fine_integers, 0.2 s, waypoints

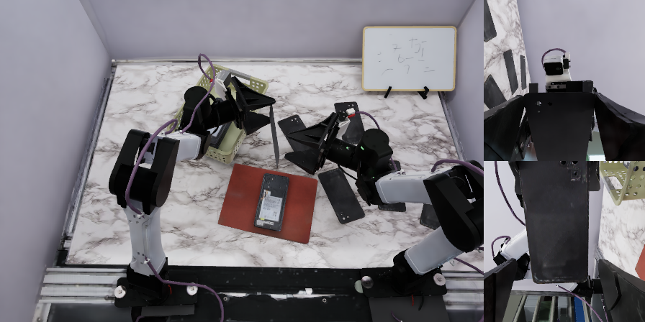R 298 -45 197, 51 86 -1, -1 0 -100, 92. L 406 11 200, 35 -94 0, -1 0 100, 75. Camera -155 76 940, 49 0 -87, -3 -100 -2
29830,-4478,19688,-15341,4244,-4180,9195,40604,1088,20002,15528,2676,2898,7529

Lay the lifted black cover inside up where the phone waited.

29240,-3146,19748,-15111,3989,-4288,9240,40608,1086,20018,15524,2670,2902,6194
